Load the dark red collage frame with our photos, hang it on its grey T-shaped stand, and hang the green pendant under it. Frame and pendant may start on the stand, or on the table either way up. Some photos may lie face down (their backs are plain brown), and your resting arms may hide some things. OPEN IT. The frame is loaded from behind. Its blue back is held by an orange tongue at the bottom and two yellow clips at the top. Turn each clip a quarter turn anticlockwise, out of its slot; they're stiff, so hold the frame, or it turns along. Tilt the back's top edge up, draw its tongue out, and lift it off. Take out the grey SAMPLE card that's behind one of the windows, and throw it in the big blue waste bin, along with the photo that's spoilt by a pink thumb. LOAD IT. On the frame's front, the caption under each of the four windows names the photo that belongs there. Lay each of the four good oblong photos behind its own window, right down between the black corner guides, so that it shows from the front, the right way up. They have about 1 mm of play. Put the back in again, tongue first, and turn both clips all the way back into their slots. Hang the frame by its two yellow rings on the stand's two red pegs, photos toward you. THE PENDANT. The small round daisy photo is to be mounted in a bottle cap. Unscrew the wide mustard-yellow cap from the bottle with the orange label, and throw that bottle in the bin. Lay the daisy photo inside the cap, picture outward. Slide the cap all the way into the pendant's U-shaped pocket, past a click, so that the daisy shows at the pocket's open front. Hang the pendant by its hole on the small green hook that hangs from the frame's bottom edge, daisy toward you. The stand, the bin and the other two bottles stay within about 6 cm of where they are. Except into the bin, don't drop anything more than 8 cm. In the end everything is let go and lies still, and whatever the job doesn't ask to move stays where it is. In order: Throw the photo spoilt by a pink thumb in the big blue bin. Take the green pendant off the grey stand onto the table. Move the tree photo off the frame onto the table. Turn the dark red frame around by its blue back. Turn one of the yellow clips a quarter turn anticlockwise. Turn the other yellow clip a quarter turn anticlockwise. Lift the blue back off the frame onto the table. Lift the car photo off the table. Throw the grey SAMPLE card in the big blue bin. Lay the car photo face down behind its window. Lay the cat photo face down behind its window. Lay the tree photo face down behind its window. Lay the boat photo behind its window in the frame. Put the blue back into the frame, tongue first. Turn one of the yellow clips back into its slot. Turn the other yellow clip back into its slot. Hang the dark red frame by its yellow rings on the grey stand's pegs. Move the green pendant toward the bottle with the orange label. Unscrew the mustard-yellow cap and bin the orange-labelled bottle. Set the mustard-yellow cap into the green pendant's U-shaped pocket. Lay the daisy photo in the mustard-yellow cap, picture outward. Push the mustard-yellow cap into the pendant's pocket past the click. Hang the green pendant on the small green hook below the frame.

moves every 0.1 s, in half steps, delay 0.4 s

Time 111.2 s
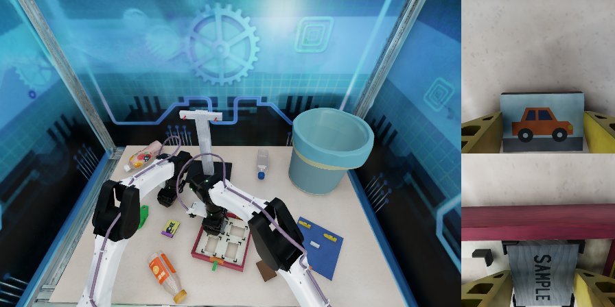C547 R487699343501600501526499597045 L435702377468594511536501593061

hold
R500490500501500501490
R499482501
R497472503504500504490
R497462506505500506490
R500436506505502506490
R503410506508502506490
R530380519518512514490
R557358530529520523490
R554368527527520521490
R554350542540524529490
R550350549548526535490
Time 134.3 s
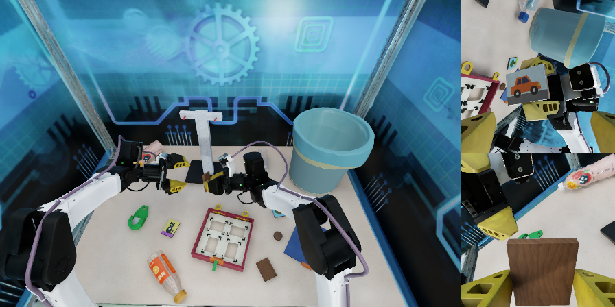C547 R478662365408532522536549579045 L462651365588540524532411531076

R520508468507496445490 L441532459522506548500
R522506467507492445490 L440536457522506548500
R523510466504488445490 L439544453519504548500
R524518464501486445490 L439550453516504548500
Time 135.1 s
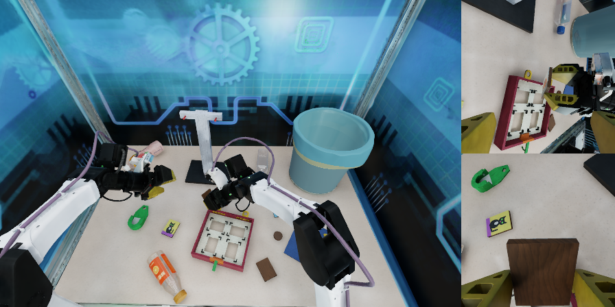C547 R481673356437575520553523581045 L448651355566566537570429501076

R533556459490478441490 L468540480500500521500
R533548462492476443490 L482538489494500511500
R533544459492474443490 L485538489490498507500
R533544459489472443490 L489536488490498504500
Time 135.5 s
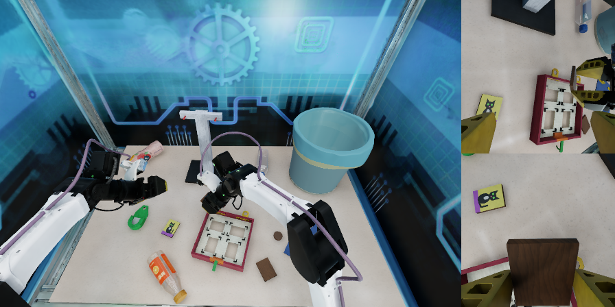C547 R482676353453587516550511586045 L442652350553572545583444492076

R536544459489472443490 L491536490489498502500
R537550464488478451490 L492530491490498501500
R537554466488484460490 L493520495493498501500
R534550472489490470490 L496512498
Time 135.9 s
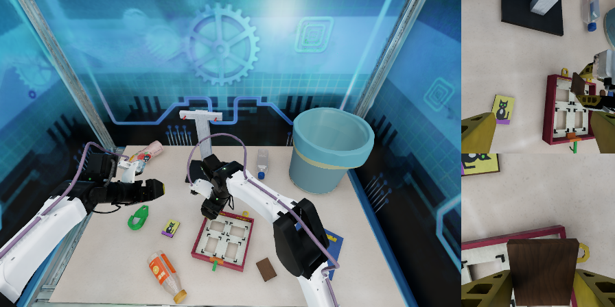C547 R483681350473596510540502592045 L440653350549573547586450489076

R526536482493494477490 L499510499
R521528484494496484490 L500508500
R518528484496498487490 L500508500
R515532484495498488490 L501508501
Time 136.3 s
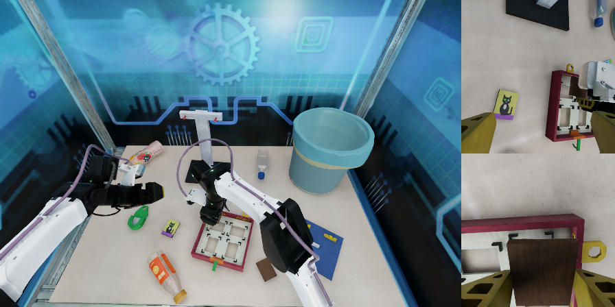C547 R484686347489599505529498596045 L439656348548575545587451491076

R516538482495500488490 L501506501
R514540485496500490490
R512542486496500490490
R509534489498500491490
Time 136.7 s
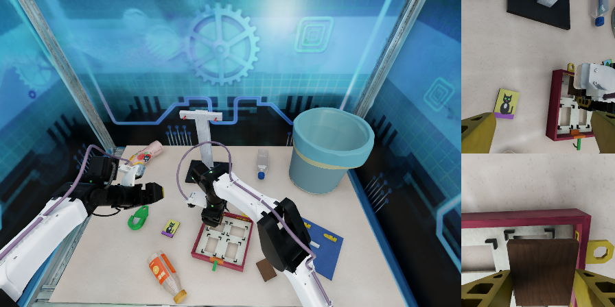C547 R486689346493600504527498596045 L438656348547576545587451492076

R508528490498500491490
R508526488496500493490
R509528486495500491490
R511526485495500491490
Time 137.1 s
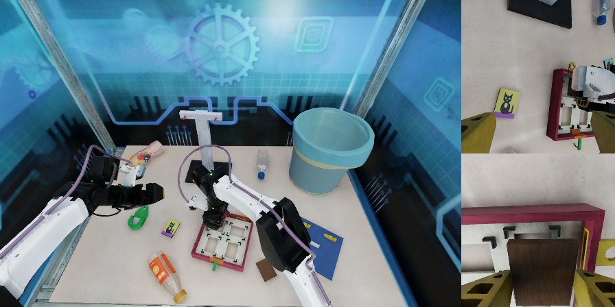C547 R487691346494600503527498596045 L438657348547576544587451492076

R511526485495500491490
R509524486496500493490
R506516492497500494490
R504508499
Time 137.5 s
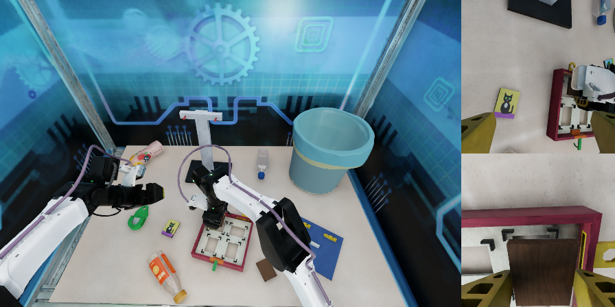C547 R486691346494600504527498596045 L438657348547576544587451492076

R501500501
hold
hold
hold
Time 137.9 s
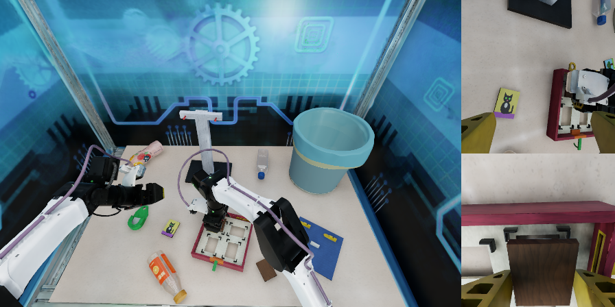C547 R487695344497600502526499596045 L438657348547576544587451492076

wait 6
R499500499
R496502496501498499490
R496502496
R497502497
hold
hold
R501506499
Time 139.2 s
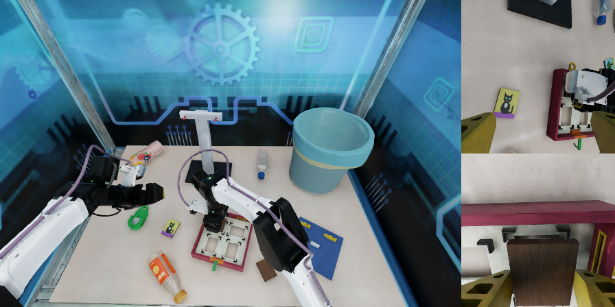C547 R487695344497600502526498597045 L438657348547576544587451492076

R501510499
R502514496497500497490
R503516494
R503518494
R505522493496500496490
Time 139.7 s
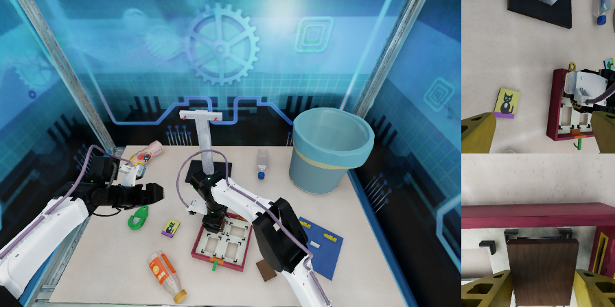C547 R487695344498600503526498597045 L438657348547576544587451492076

R503520494
R505518493
R503514494
R503510494
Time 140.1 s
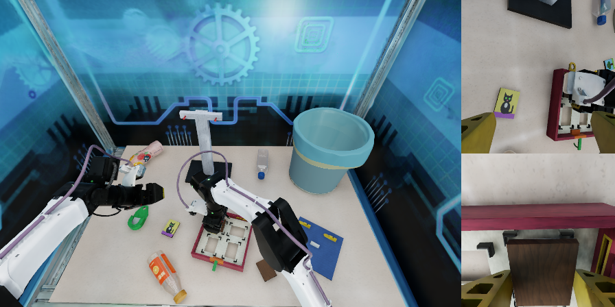C547 R487696344498600503526498597045 L438657348547576544587451492076

R503510494
R503510494
R503510494
R503510494
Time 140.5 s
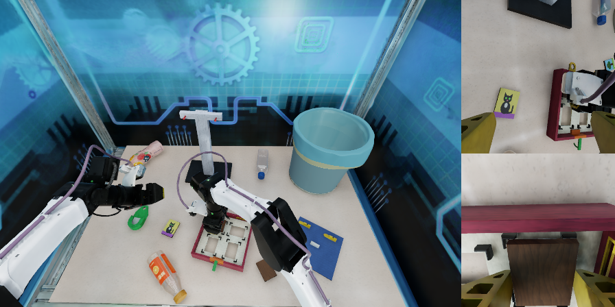C547 R487697344499600502526498597045 L438657348547576544587451492076

R504510496
R504508496
R504508496
R504508496
R503508497
R503508497
R503508497
R503508497
R503508497
R503508497
R503508497
R501500499
R500494500501500501490
R500486500
R500480500503500503490
R500480500
R500480500
R500480500
R500480500
R500480500
R500480500
R500480500
R500480500
R500480500
R500480500
R500480500
R500480500
R500480500
R500480500
R499478501
R499478501
R499478501
R499478501
R499480501
R499480501
R499480501
R499480501
R500480500
R500482500
R499482501
R497482503
R497484503
R497488503
R497492503
R497496503
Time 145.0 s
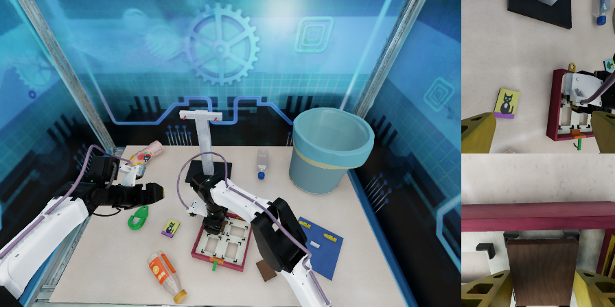C547 R487697343499600502526499597045 L438657348547576544587451492076

hold
hold
R497500503
R498500504
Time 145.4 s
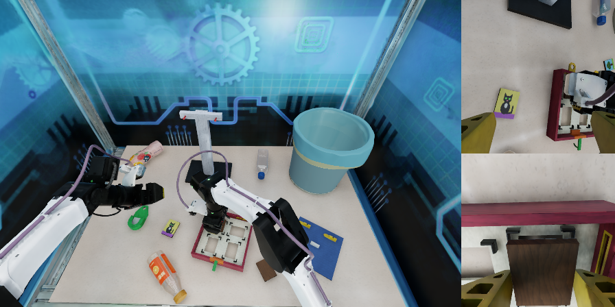C547 R487695343498600503526498597045 L438657348547576544587451492076

R497500503
R498500504
R498500504
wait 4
R500506500
R501510499
R501516499499500499490
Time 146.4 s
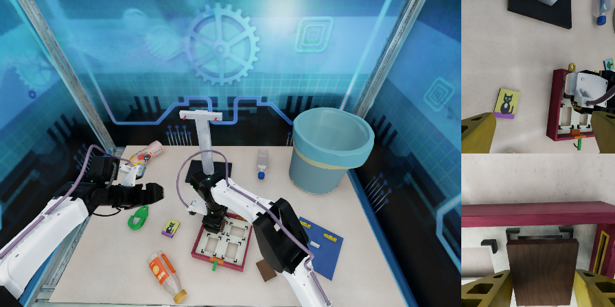C547 R487695344498600503526498597045 L438657348547576544587451492076

R503520497497500497490
R503524497
R503528497496500496490
R504528496496500496490
R503528497496500496490
R502528496496500496490
R502528496496500496490
R503528497496500496490
R503528497496500496490
R503528497496500496490
R503526497
R503520497
R501510499
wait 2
R500502500500500500514
R499502499500500500506
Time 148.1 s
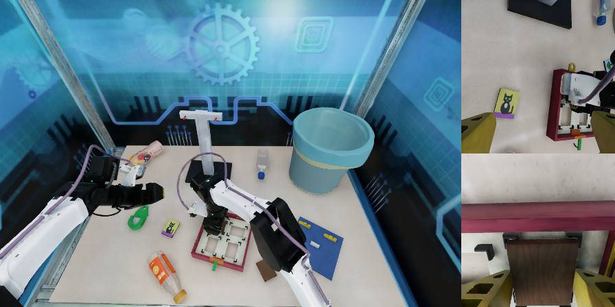C547 R488698343500600501526499597045 L438657348547576544587451492076

R500502500500500500505
hold
hold
hold
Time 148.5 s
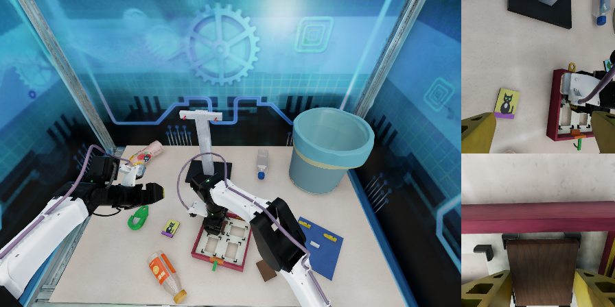C547 R487698343500600501526499597054 L438657348547576544587451492076

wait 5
R500494500 L500514497491486502500
R499486501503500503500 L503526494484474503500
R497478503 L502540493476462506500
R497472503505500506500 L505548490471458507500
R496452504505500506500 L501556489468454507505
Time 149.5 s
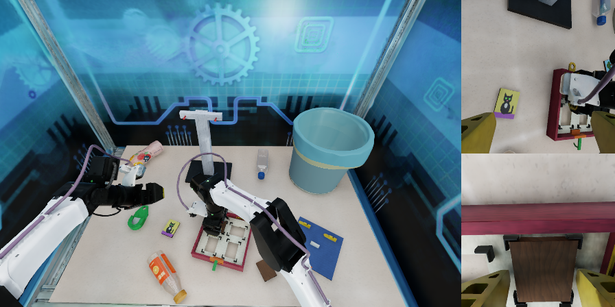C547 R487698343499600501526499597051 L438657348547576544587451493076

R496434504507500507500 L495558488467450508505
R506406497510502518500 L494556487467452508500
R517380492514506525500 L494552487470452508500
R520376490517506528500 L492540488476460506500
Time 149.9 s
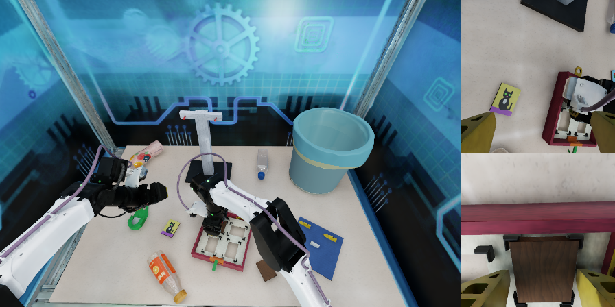C547 R487698343500600501526499597051 L440660348539581544588453509077

R528376501517512528500 L493532490478464506500
R542394511514516525500 L495528491480464507500
R550412511510518520500 L498528491480466507500
R561434520504524513500 L499530490478466509500
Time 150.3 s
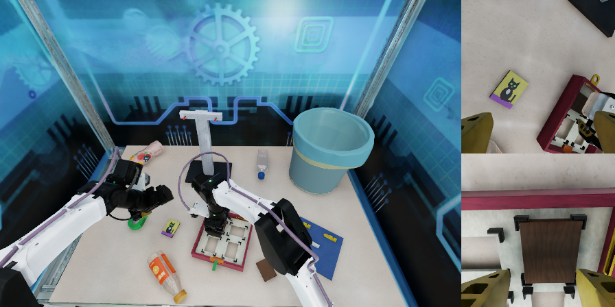C547 R491690340497600504526497596051 L441669347527589537584459536080

R565448530497528506500 L496534487475464509500
R558460528494526503500 L495530488478466509500
R537462517497518503500 L494534484477462510505
R515470502497510503500 L495536483474458510505
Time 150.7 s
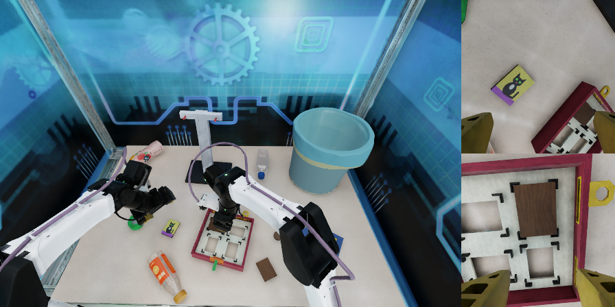C547 R499681342492599509534494594051 L441673346520593532578465552080

R505478493497506503500 L497542481470456511500
R502478496497504503500 L497546479468454513500
R500478497 L494544476468454513500
R500476497 L493538474471458513500
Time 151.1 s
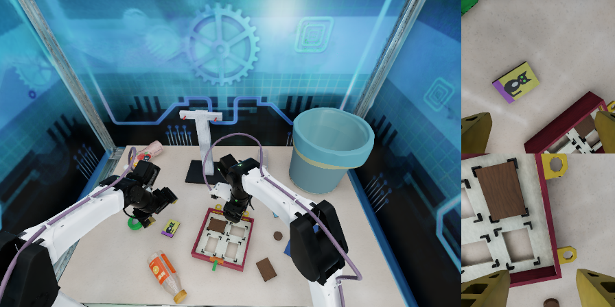C547 R506679347493599509543495590051 L442677346515595526570471565083

R497480497 L491530475475464511500
R497486497 L489520475480474510500
R497492497 L490518474482478510500
R497494497 L490520474481480512500
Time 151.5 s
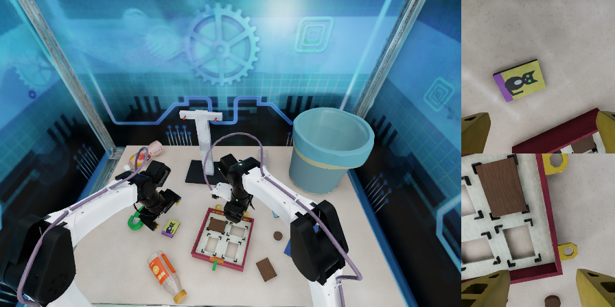C547 R506678346494599508543495590051 L443683346508598516556483581084

R497496500 L493524474480478510500
R499496501 L493526474478478512500
R499496501 L491522473480482510500
R499496501 L491516473484488509500
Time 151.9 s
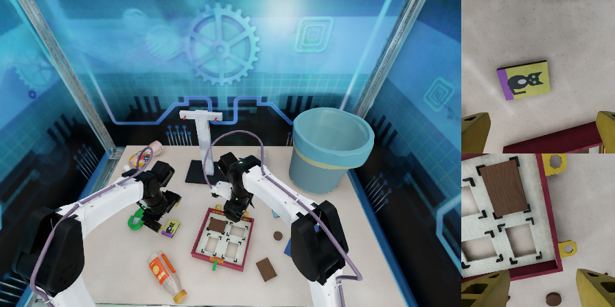C547 R506676346493599508544496590051 L443685346506599510545489588084

R501496501 L490510474487492509500
R501496501 L490508474488496508500
R501496501 L490506474488498508500
R501496501 L490508474488498508500
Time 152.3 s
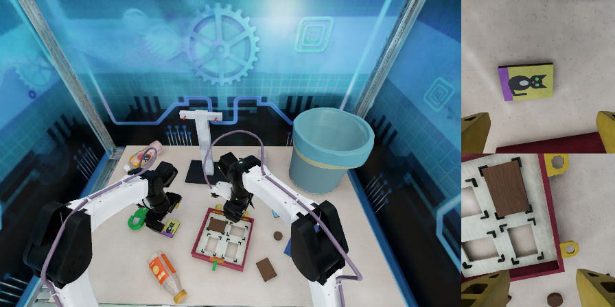C547 R506676346493599507544497590051 L444688346504600505537494593084

R501496501 L490508474488498508500
R501496501 L491506478491500508500
L494506484493500507500
L495502491
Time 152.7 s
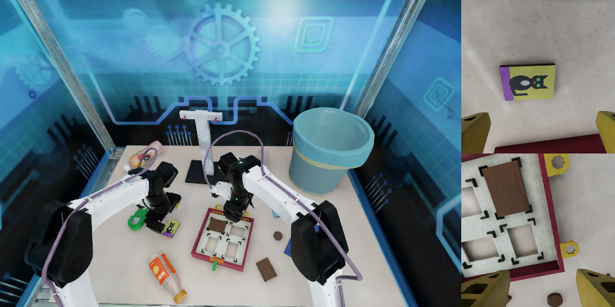C547 R506676346493599507544497590051 L443688345503600503535496593084

L496502496
hold
hold
hold
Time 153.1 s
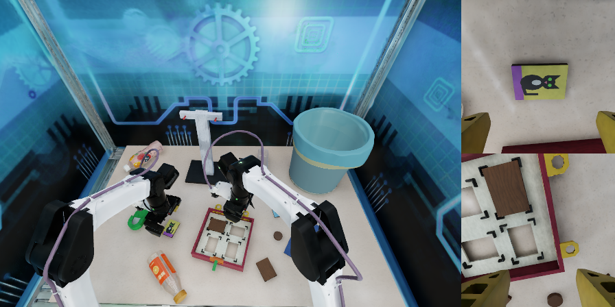C547 R506676346493599507544497590051 L443689342500600499535501594084

hold
hold
hold
hold
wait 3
